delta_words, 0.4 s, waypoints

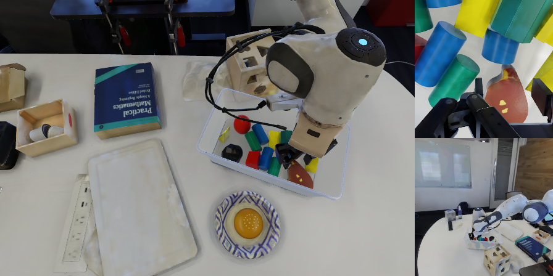R 221 562 210, 3 99 -13, 98 -1 19, 54. Camera 598, -2 89 45, 100 2 0

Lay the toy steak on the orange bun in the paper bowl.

R down 16 near 2 tipaway 0 open 1
